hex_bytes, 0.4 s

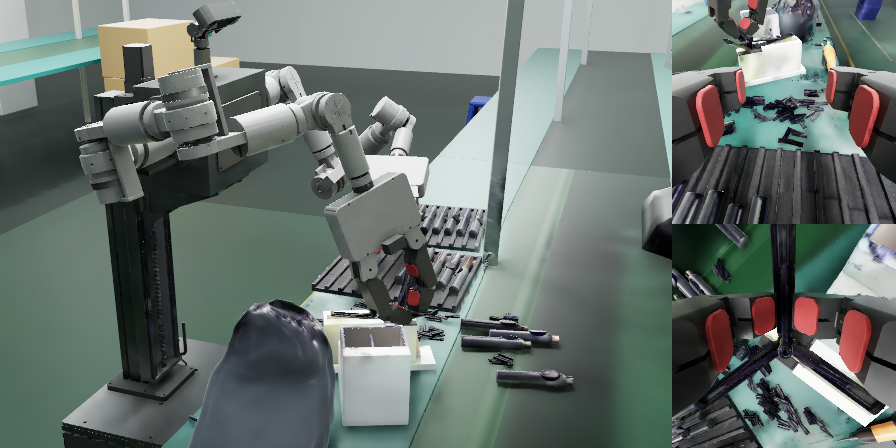R 151 726 1446, 34 94 -2, -78 27 -56, 3. L 95 683 1775, -23 41 -88, -96 8 28, 106. Camera 852, 0 34 94, 100 0 0

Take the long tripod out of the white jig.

8037FF81F800800800FFF800800800800800800000
